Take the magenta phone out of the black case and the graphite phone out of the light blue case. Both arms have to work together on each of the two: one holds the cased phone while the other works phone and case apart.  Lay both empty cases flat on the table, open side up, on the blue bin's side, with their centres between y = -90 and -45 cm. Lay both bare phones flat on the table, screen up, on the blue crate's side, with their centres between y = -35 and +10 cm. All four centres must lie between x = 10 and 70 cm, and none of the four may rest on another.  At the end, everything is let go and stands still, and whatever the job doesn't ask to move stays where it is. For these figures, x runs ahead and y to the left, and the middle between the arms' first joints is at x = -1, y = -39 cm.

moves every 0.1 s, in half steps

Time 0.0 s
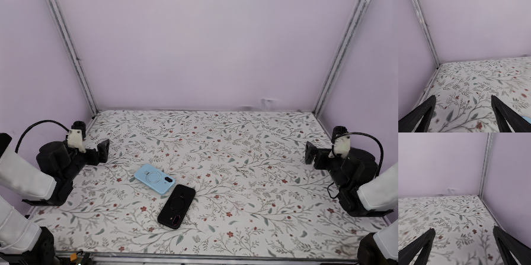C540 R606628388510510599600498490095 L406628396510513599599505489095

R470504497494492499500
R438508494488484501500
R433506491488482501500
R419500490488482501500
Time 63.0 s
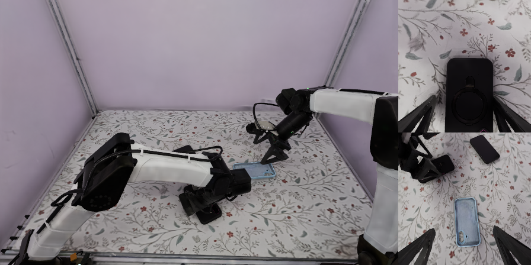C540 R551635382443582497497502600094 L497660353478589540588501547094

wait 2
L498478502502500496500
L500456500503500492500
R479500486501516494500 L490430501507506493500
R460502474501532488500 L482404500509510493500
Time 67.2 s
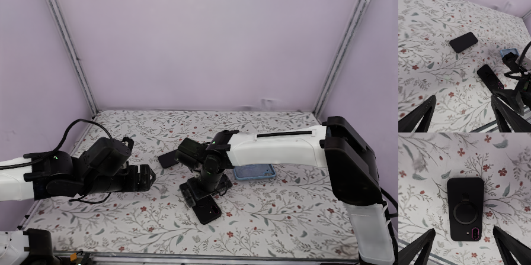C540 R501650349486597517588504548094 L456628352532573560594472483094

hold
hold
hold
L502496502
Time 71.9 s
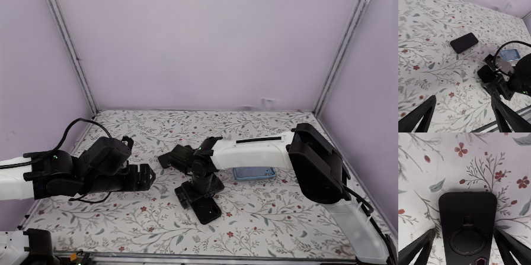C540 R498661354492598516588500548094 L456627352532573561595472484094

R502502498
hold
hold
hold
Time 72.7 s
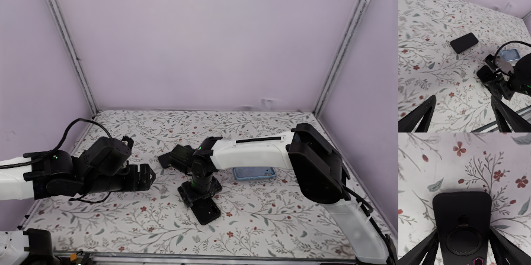C540 R498661354493598516588499548075 L456627352532573561595472484094

R500502498500500502460
R500502498500500502460
R500502498500500502460
R500482498
R500462498
R508438497500488502490
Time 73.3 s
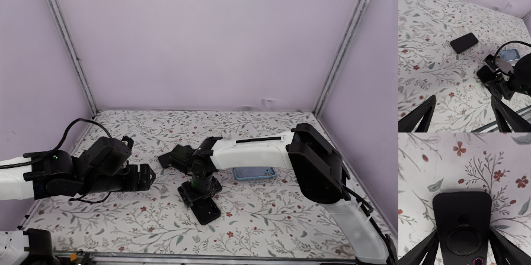C540 R498661354493598516588499548075 L456627352532573561595472484094

R514416497500476502490
R536400498500460502490
R557388498500450504490
R575398498501444508490
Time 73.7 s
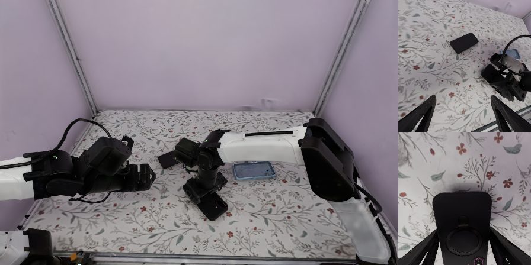C540 R504654354492599513579498561075 L456627352532573561595472484094

R589420495501440506490
R563448492499452506490
R555468494501450508490
R551480495501446510490
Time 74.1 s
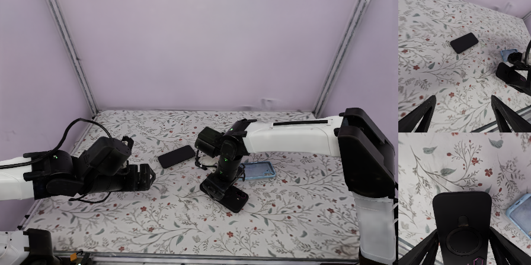C540 R516649354491599511566498575075 L456627352532573561595472484094

R541482494501456510490
R544482501503454512490
R542488506505450515490
R530490499505458515490
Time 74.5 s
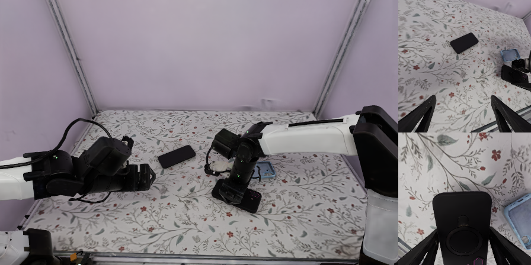C540 R528652353490599506547499588075 L456627352532573561595472484094

R532500499503454512490
R522506502505450515490
R516514502503442514490 L506500501499506488460
R514516501503438514490 L514500499498510478460
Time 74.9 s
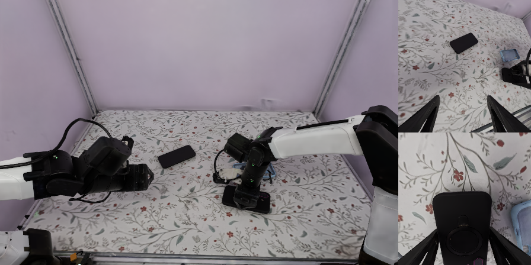C540 R535657352489599503530501595075 L456627352532573561595472483081

R498508504503436514490 L522502498495516467460
R490508501503436514490 L526504497492520465465
R486506499501452512490 L535502494488526463471
R488512497499470510490 L543498492486530460486
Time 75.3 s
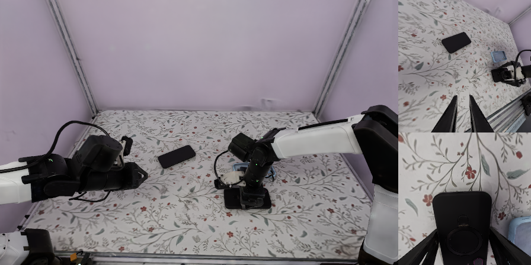C540 R536659353485599501502499600075 L459628353547568556587456481022

R491512493497484508490 L549498489484532460500
R493508493495492506490 L552496487482532460500
R490502495495496506520 L554498485480534462500
R490498495495496506520 L554502483476534461500
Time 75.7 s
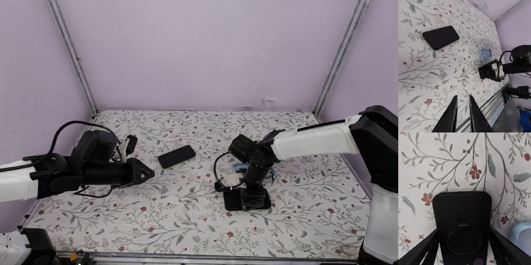C540 R536661353484599501497499600084 L464627354563563545576440477021

R486484495497498492519 L550502483472534463500
R481472494496498478500 L548500481470536463500
R468466495499500468500 L540496480471534467500
R463466492500500466500 L536490480473530469500
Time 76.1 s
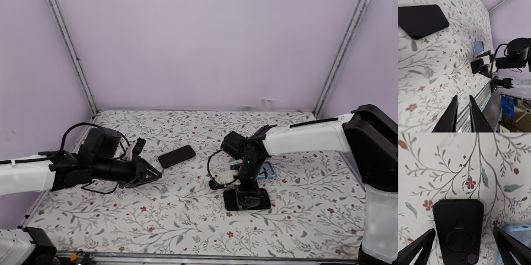C540 R531658355490599502494497600094 L469630353575559528565427479021

R475476485500504466500 L530482481479526472500
R492484483497508468500 L528476485483524474500
R505488486497510474500 L521474488490518481500
R505492488498508476500 L519472492490516483500
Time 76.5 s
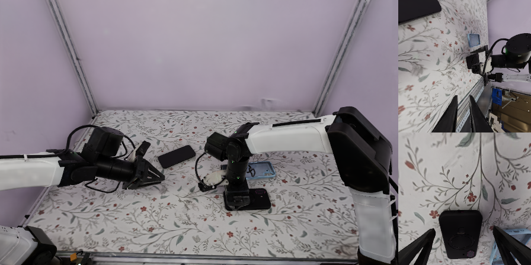C540 R527656354501600502494498600094 L472631352581556517558421482021

R501492490500508476500 L519472492490516483500
R493494493500506476500 L517476496488516483500
R489494493500506476500 L515480493486516484500
R491494491500506476500 L515480493486516484500
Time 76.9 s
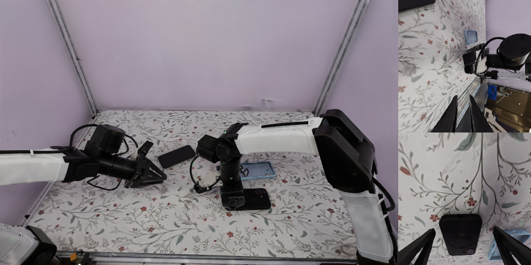C540 R524657354509600502494498600094 L474630352584553510554418484021

R497492490502506478500 L515478493488516485500
R503490490502506482500 L511478493491512487500
R509488491501504486500 L507480491495510489500
R509488493499504490500 L507480493497508490500
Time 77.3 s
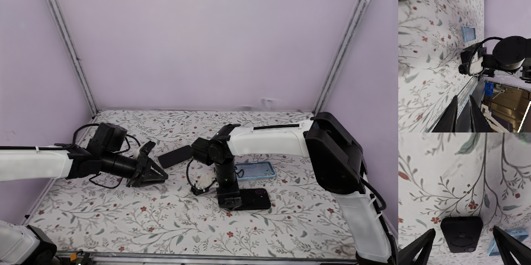C540 R523657353515599503495498600094 L475630352586551506552416486021

R507490495501504492500 L505480494499508492500
R504490496501504494500 L505482494499506492500
R504492496501504494500 L504484496499506492500
R503496494 L502490496498504496500
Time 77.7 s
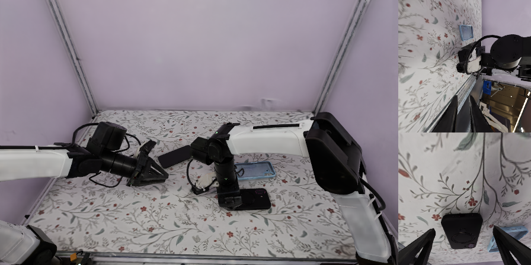C540 R524656353517599503496498600094 L475628351587549503549414485021

R502498496 L502492498
L502496500
hold
hold
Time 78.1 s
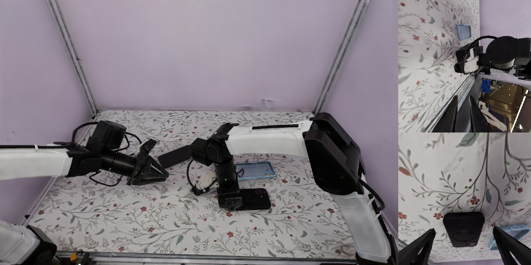C540 R524655353519598502497498600094 L476627351588548503547413485021

L498504500
L498504500
L498504500
L498504500
L498504500
L498504500
L498504500
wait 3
R494504501500498502500
R490508499500496502500
R490508499
R492508499
